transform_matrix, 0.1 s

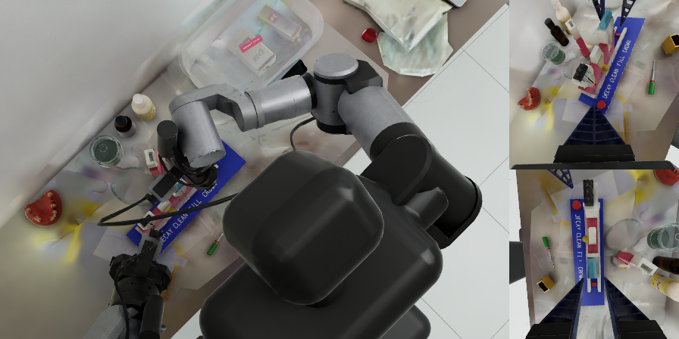R 328 2 99, -1 26 -97, 100 7 0, 39. L 279 170 84, 47 -44 -77, -84 -49 -24, 0. Camera 55 67 1439, 14 -13 -98, -69 -72 0
right matrix: -0.065 0.998 -0.012 0.328 0.964 0.066 0.259 0.002 0.259 0.005 -0.966 0.099; gripper: 0.039
left matrix: 0.272 -0.837 0.474 0.279 -0.754 -0.492 -0.436 0.170 0.598 -0.239 -0.765 0.084; gripper: 0.000

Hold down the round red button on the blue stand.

right matrix: -0.061 0.998 -0.009 0.330 0.964 0.061 0.259 0.002 0.259 0.008 -0.966 0.099
left matrix: 0.242 -0.840 0.486 0.277 -0.765 -0.473 -0.437 0.171 0.597 -0.266 -0.756 0.074
